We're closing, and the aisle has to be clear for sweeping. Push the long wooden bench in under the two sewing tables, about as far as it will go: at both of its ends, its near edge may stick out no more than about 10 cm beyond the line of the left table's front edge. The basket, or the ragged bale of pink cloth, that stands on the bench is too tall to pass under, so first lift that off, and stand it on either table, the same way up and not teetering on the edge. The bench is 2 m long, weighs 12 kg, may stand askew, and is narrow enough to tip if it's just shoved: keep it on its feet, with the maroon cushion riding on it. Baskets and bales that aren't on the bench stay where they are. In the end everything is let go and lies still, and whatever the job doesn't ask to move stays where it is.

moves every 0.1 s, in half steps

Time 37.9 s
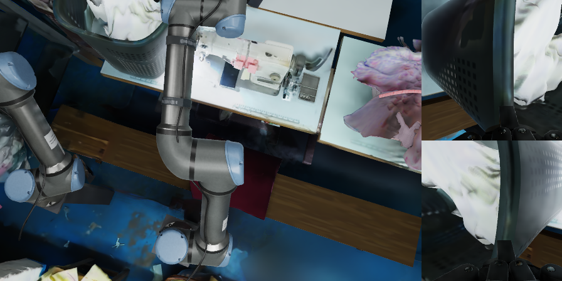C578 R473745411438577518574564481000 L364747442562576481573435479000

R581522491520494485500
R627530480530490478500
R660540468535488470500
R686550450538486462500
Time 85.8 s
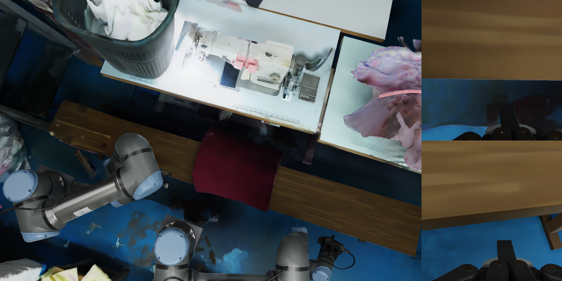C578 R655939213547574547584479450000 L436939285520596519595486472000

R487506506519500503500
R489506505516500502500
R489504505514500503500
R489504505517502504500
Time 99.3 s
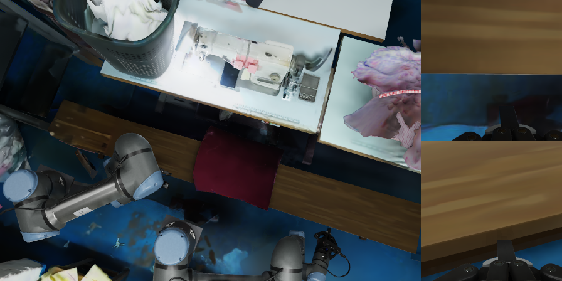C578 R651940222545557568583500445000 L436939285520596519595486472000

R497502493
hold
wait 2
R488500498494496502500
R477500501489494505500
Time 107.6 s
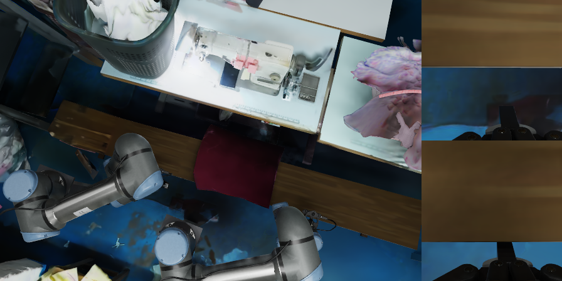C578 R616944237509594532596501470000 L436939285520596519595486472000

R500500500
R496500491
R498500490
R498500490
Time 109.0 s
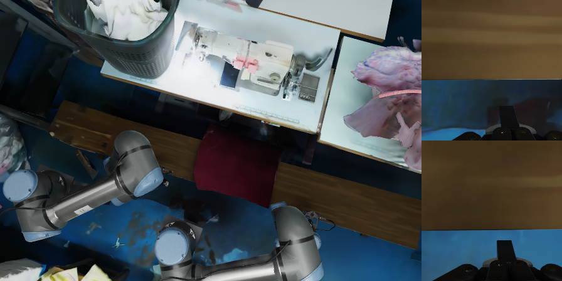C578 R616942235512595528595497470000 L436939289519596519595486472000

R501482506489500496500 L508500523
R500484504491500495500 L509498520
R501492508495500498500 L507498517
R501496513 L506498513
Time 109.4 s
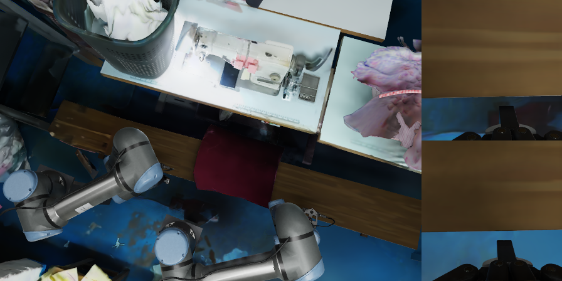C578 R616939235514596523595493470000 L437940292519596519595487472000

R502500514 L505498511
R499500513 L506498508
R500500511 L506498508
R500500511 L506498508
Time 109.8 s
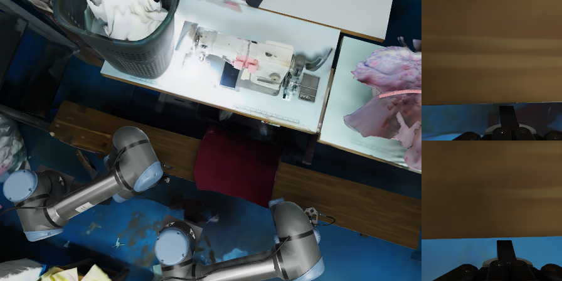C578 R617939237514596523595493470000 L437940293519596519595487472000

R502500510 L506496508
R500498511 L506496508
R500498511 L507494510
R501498513 L507494512
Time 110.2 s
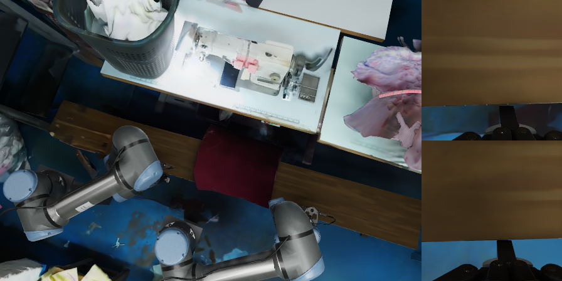C578 R617939237514596523595493469000 L437940293519597518595487472000

R502498514 L506494515
R503498516 L507494517
R503498516 L507494517
R503498518 L509494516
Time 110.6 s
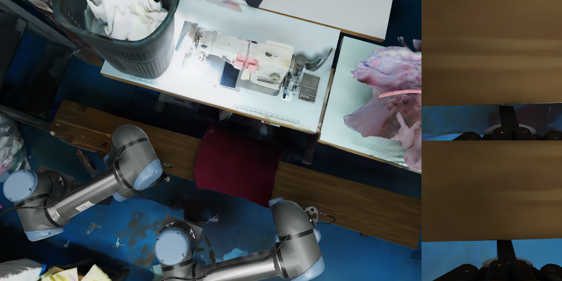C578 R617939237514596522595493469000 L437940293519597518595487472000

R500500500 L500500500500500500500
R500500500500500500500 L500500500
R498500490 L496500486
R496502491 L494500487
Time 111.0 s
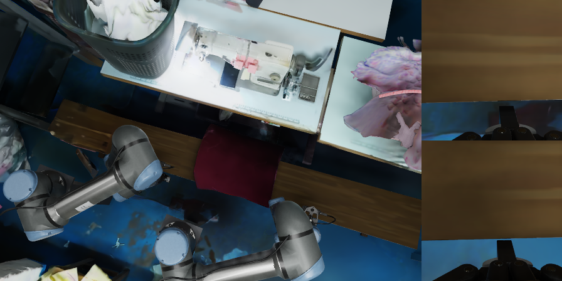C578 R617939237514596522595493469000 L437939293519597518595487472000

R497502493 L496500491
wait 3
R500500504 L501500508
R500502509500498500500 L506500515502498499500
R499500513 L508498518
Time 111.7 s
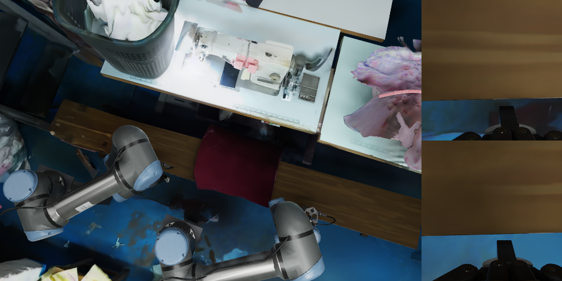C578 R617939237514596522595493469000 L437940293519597518595487472000

R501500517 L510496518
R501500523 L508496518
R505500526 L511496526
R506498534 L512494534
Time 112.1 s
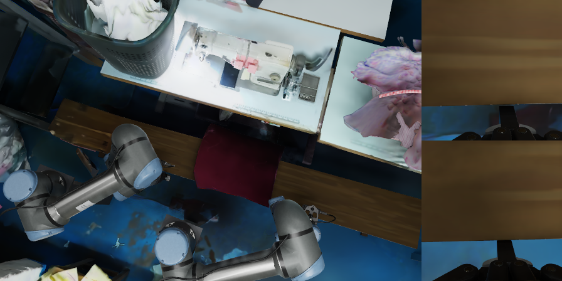C578 R617939238514597522595493469000 L437940295518597518595487472000

R508498538 L516494537
R500500500500500500500 L500500500500500500500
R500500500 L500500500
R490502476 L504500509
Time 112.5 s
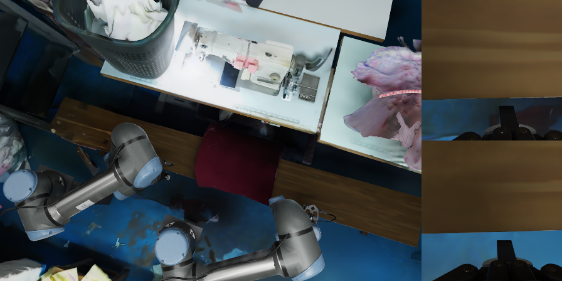C578 R617939238514597522595493469000 L437940296518597518595487472000

R494500487 L500500504
R497500493
hold
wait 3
L497512499509502500500
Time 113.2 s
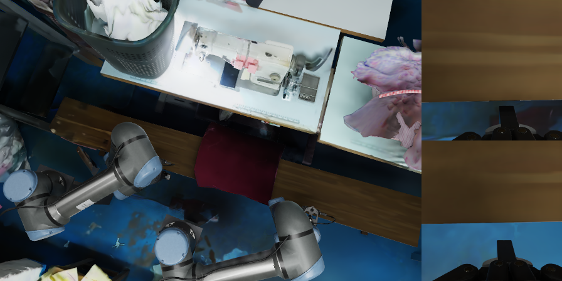C578 R616939237514597522595493469000 L437940296518597518595487472000

L494522496518504501500
L491530493526504500500
L494520496519502498500
L492520497519502498500
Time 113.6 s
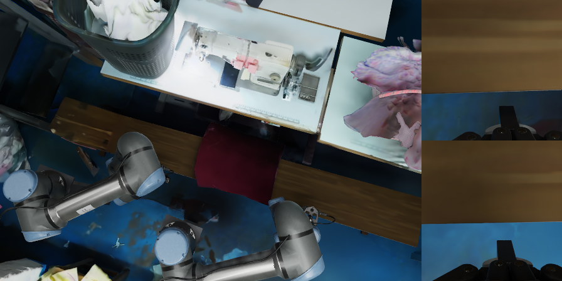C578 R616939237514597522595493469000 L436944295519594530595491469000

L492522497520504500500
L491530493526504500500
L494520496519502498500
L494520496519502498500
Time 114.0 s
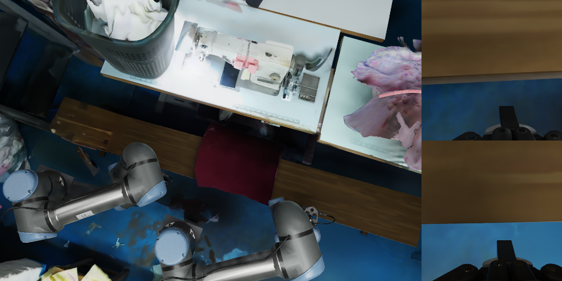C578 R616939237514597522595493469000 L434948295520589541594495466000

L493522499520502500500
L490532498524504500500
L494522501520502500500
L492524501514502498500
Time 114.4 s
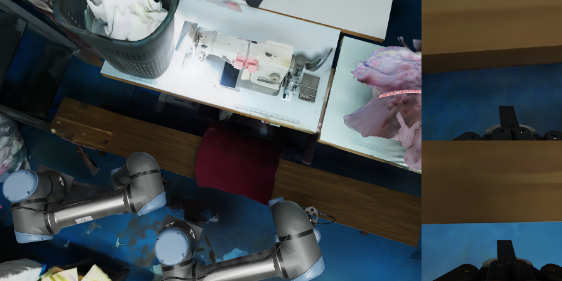C578 R616939237514597522595493469000 L433953295521583552593499464000

L493524505512500497500
L492530506514498496500
L492530506514498496500
L491530504514498496500
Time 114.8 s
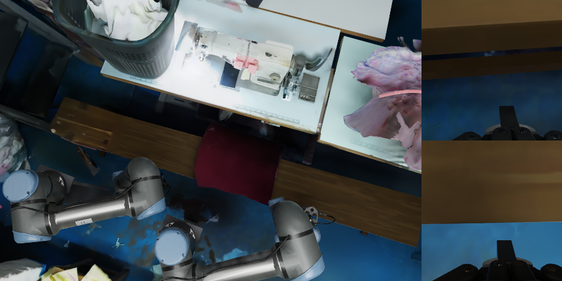C578 R616939237514597522595493469000 L431958296522578559594500465000

L490530507514498496500
L494518502510498498500
L495520504507498497500
L494522507507498497500
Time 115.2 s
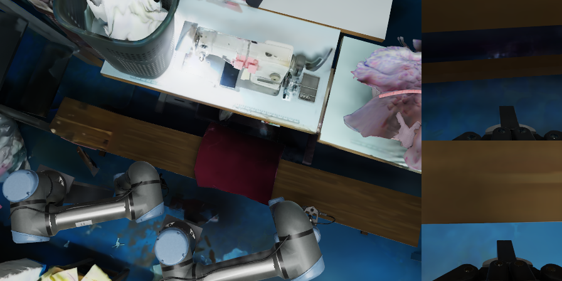C578 R616939237514597522595493469000 L430962297522574563594501466000

L492530512509498496500
L491528510511496495500
L493528509511496495500
L493528509511496495500
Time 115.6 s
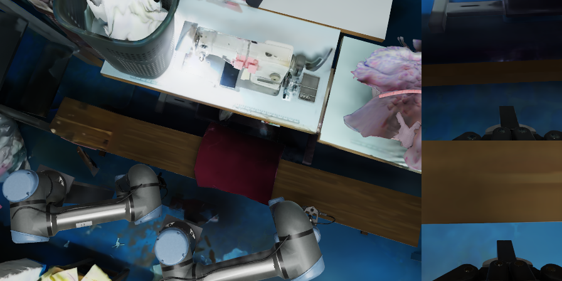C578 R616939237514597522595493469000 L428968299523569569595500468000

L491530510510498498500
L492522508508498499500
L495520509508498499500
L495522513507498497500
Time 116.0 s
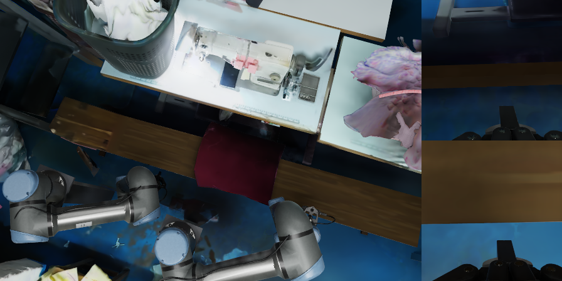C578 R616939237514597522595493469000 L427972301523565573595501470000

L494528516509498496500
L492528517509498496500
L494526516510498498500
L494526516510498498500
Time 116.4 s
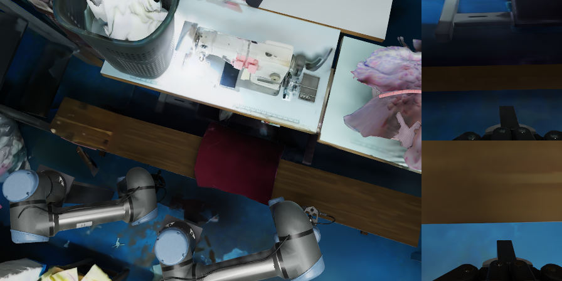C578 R616939237514597522595493469000 L426977303523560576596500471000

L495526518509498496500
L493526520506498498500
L494524522
L495522524
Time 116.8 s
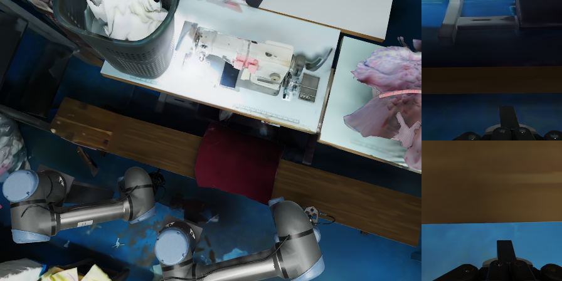C578 R616939237514597522595493469000 L424982307523558578596500472000

L497522523
L497524523
L497524523
L496522521
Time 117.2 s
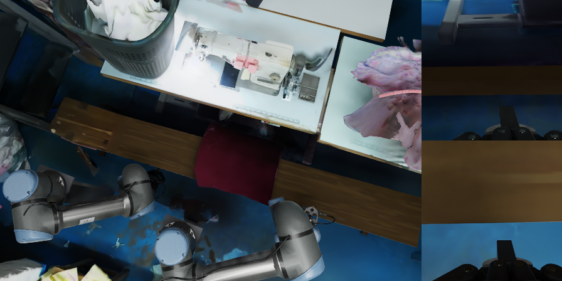C578 R616939237514597522595493469000 L424986311523558578596500472000

L497518519
L498516516
L501514517502500499500
L501514517
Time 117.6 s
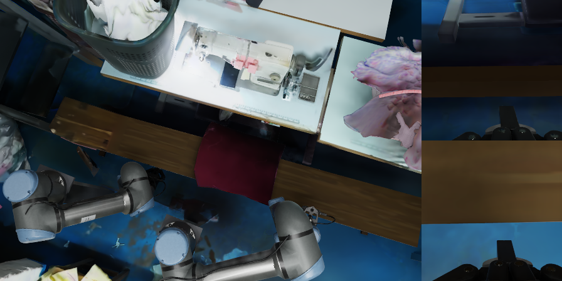C578 R616939237514597522595493469000 L423989314523558578596500472000

L500512515
L497512514
L499510513
L499510513
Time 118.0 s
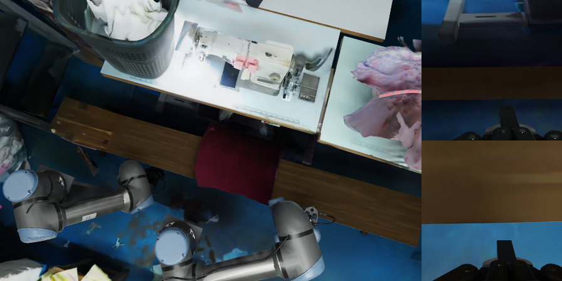C578 R616939237514597522595493469000 L423991317523557579596500472000

L500508511
L500506509
L501506508
L501506508
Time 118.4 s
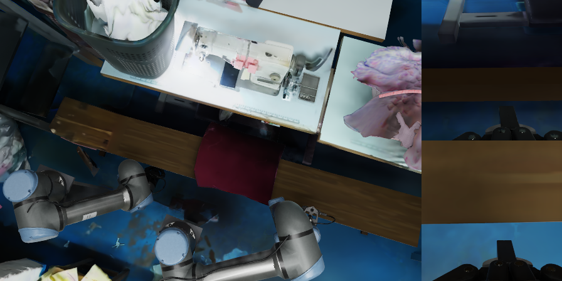C578 R616939237514597522595493469000 L423992318523557579596500472000

L501506508
L501504506
L501504506
L500504504
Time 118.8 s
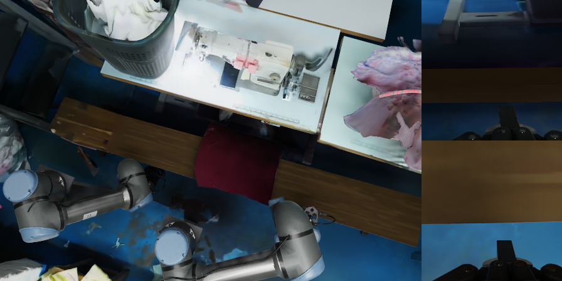C578 R616939237514597522595493469000 L422993319523557579596500472000

L500504504
L502502504
L502502506
L502502506
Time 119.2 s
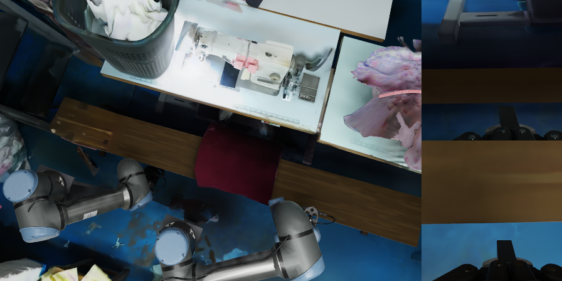C578 R616939237514597522595493469000 L422994320523557579596500472000

L500504504
L500504504
L500504504
L502502506
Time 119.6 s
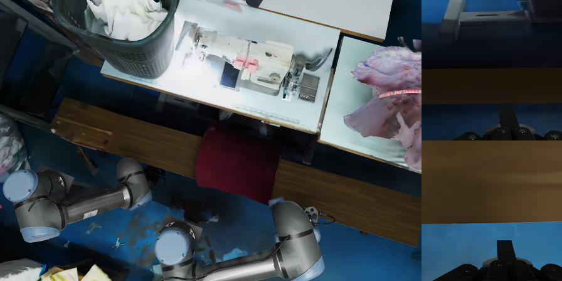C578 R616939237514597522595493469000 L422994321523557579596500472000

L502502504
L502502504
hold
hold
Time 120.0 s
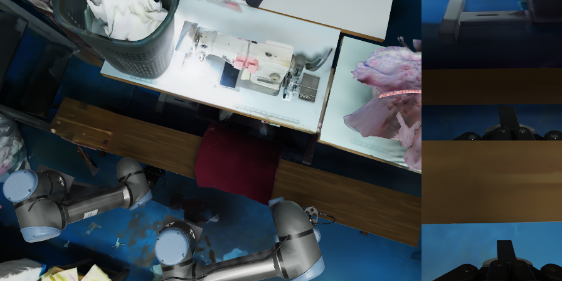C578 R616939237514597522595493469000 L422995321523557579596500472000

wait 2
L500506504
L497512508
L496516511
L495514509
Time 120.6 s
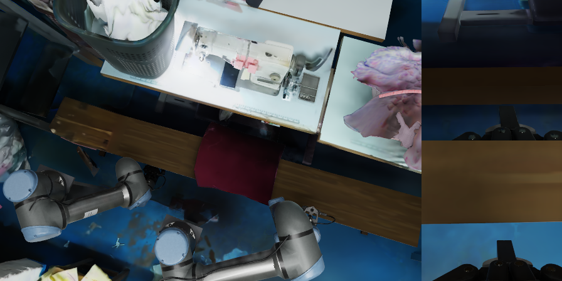C578 R616939237514597522595493469000 L422997323523557579596500472000

L495514509
L495512509
L497512508
L498510505
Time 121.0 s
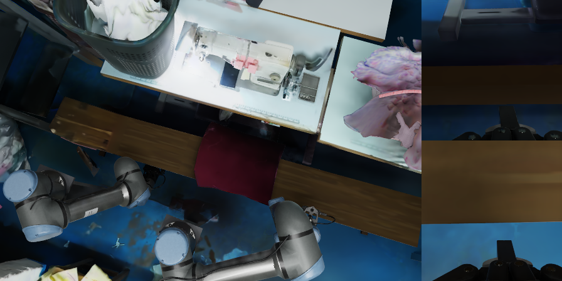C578 R616939237514597522595493469000 L421999324523557579596500472000

L498510505
L497508503
L498506505
L497506503
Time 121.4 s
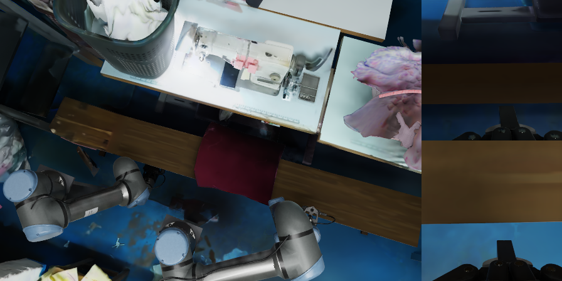C578 R616939237514597522595493469000 L421999325523557579596500472000

L498506505
L499506503
L499506503
L499506503
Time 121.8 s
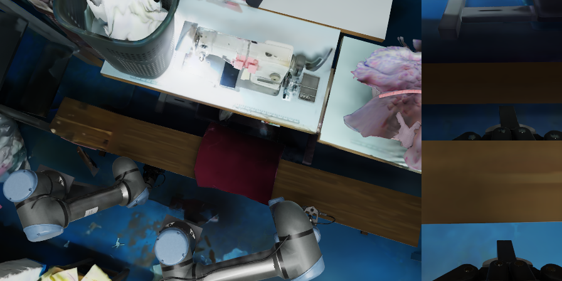C578 R616939237514597522595493469000 L421999325523557579596500472000

L497506503
L497504503
L497504503
L499504503
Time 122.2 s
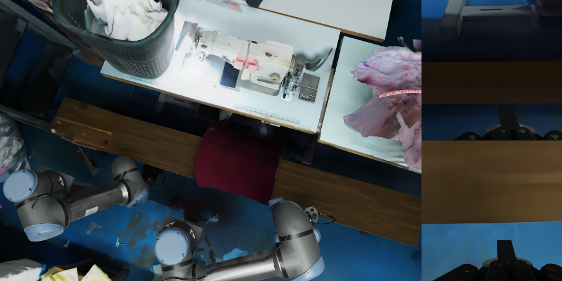C578 R616939237514597522595493469000 L420999326523557579596500472000

L499506503
L499506503
L499506503
hold
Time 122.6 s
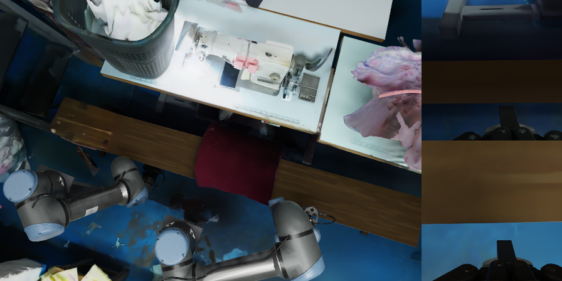C578 R616939237514597522595493469000 L420999326523557579596500472000

hold
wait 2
R502500504 L501504508
R502500510502498499500 L505506515
R504500514 L505504517
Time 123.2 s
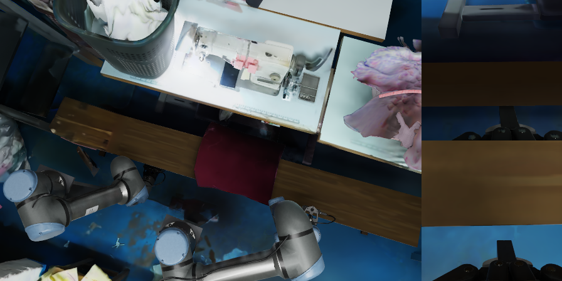C578 R617939238514597522595493469000 L420999328523557579596500472000

R503502516 L504502514
R501504513 L503500512
R500504511 L505500511
R501502506 L504498509
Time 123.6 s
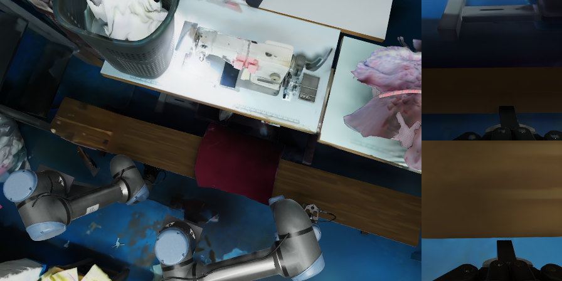C578 R618939240514596523595493470000 L421999330523557579596500472000

R501502508 L504498509
R501502506 L502496510
R502502510 L504494509
R501500513 L506492508
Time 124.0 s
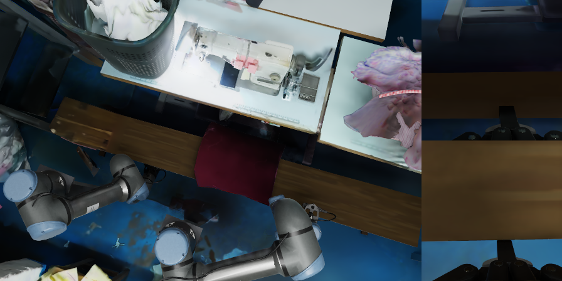C578 R618939240514597522595493470000 L421999331523557579596500472000

R502500514 L506494508
R500500500500500500500 L500500500
R500500500 L500500500
R497498497
